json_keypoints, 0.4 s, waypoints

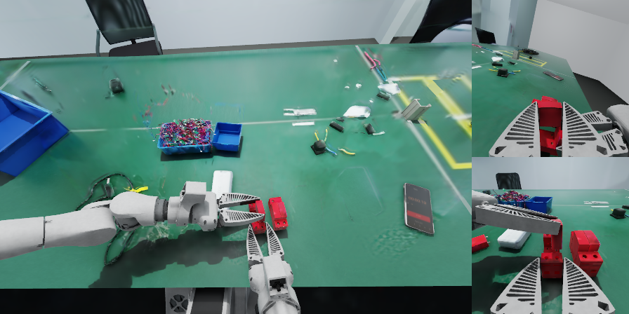R 424 -150 31, 85 15 -50, 17 -98 0, 41. L 470 -139 93, 12 -96 -23, -95 -18 27, 45. Camera 305 -114 630, 53 6 -85, 5 -100 -5
{"right": {"points": [321.1, -167.9, 90.8, 418.2, -119.7, 30.9, 428.9, -179.8, 30.9]}, "left": {"points": [455.1, -23.4, 120.8, 438.9, -145.0, 101.3, 500.2, -133.2, 84.0]}}

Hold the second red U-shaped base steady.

{"right": {"points": [321.1, -167.9, 90.8, 421.8, -139.9, 31.0, 425.3, -159.6, 30.9]}, "left": {"points": [453.9, -23.5, 115.9, 443.2, -144.1, 93.4, 495.3, -134.0, 80.8]}}
